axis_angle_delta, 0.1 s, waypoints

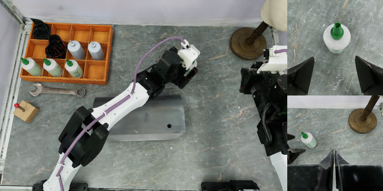R 378 -310 263, 93 -1 -36, -1 -100 1, 0. L 460 -149 85, 55 -65 -52, -76 -65 0, 77. Camera 116 2 866, 29 0 -96, -1 -100 0

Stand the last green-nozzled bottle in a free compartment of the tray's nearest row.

right position: 0.0 0.0 0.0; rotation: 0.17 -0.27 0.95 0.4
left position: 0.8 -1.7 -0.8; rotation: -0.49 -0.05 0.87 0.9; gripper: 7.8
